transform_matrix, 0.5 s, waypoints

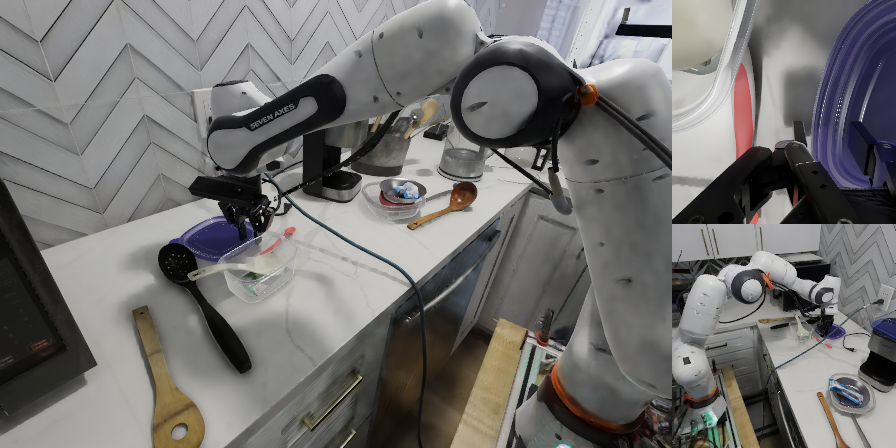R 692 70 19, -1 -1 -100, 96 29 -1, 37. Camera 157 495 478, 48 -70 -53, -80 -59 5
matrix: -0.289 0.957 -0.009 0.692 0.957 0.289 -0.006 0.070 -0.003 -0.011 -1.000 0.019; gripper: 0.037

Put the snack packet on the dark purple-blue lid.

matrix: -0.296 0.955 -0.004 0.684 0.955 0.296 -0.006 0.064 -0.005 -0.006 -1.000 0.084
